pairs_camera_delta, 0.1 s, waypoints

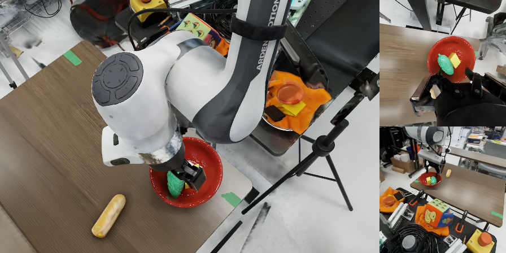R -22 99 681, 19 45 87, 78 47 -41, 73. Camera 686, -2 -44 -90

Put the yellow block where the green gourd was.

position x=+14 y=-13 z=-1 rotation rx=+3.4 ry=+4.7 rz=+17.5 grip=-1
